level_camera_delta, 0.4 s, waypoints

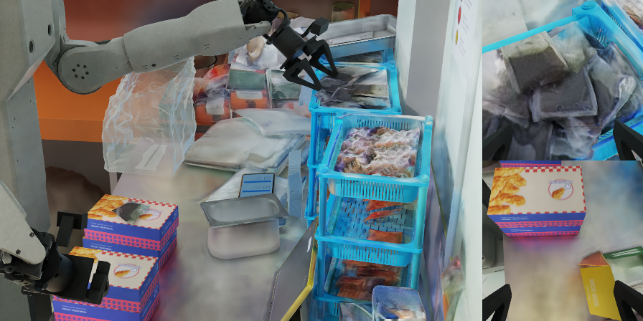R -268 737 1033, 18 72 67, 97 0 -25, 90. L 192 590 1629, 70 61 -38, -53 7 -85, 86. Camera 938, 0 44 90, 100 0 0

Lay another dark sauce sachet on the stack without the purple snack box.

R500500502499500500500 L530524478501494500501
